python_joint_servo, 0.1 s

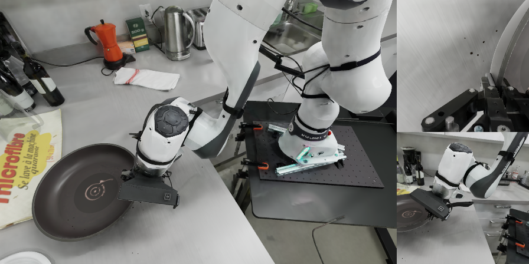R joints 20 23 1 -128 -49 170 153, 566 253 502, 40 3 -92, 91 9 40, 6. Camera 360 507 1100, 5 -64 -77, -100 -7 0
arm.servo_j([0.351, 0.401, 0.014, -2.231, -0.849, 2.966, 2.664])
arm.gripper.move(0.006)

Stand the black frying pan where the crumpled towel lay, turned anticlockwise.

arm.servo_j([0.354, 0.406, 0.011, -2.222, -0.859, 2.972, 2.672])
arm.gripper.move(0.000)
